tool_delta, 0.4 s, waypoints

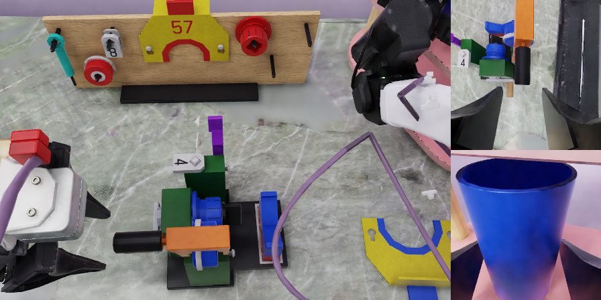R 335 455 561, 69 -21 70, 71 -1 -70, 86. L -127 396 138, 82 57 9, 4 9 -99, 49. Camera 706, -1 86 51, 100 1 0

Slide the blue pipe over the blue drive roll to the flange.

R500500500500500500477 L500500500500500500499
